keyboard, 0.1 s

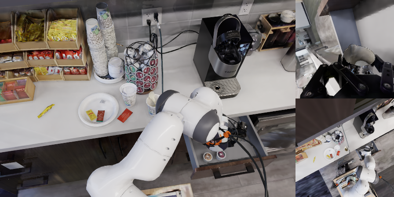R 506 1137 550, 85 53 4, -52 83 21, 69. Camera 1078, -1 81 58, 100 1 0

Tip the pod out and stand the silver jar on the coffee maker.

> f3 i3 e2 x40
